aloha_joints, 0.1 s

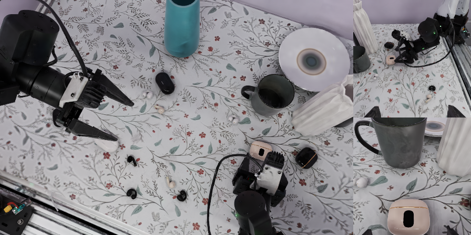R joints 48 107 35 37 39 23, 344 -176 44, 90 5 -43, 6 -100 1, 70. L joints -22 86 69 -31 60 43, 275 131 260, -1 -93 -37, -100 1 0, 66. Camera 185 -14 757, 25 10 -96, 37 -93 0
[-0.376, 1.493, 1.210, -0.541, 1.051, 0.742, 0.70, 0.835, 1.859, 0.604, 0.646, 0.681, 0.403, 0.76]

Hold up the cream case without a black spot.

[-0.376, 1.494, 1.210, -0.541, 1.051, 0.742, 0.70, 0.784, 1.991, 0.651, 0.763, 0.632, 0.366, 0.75]
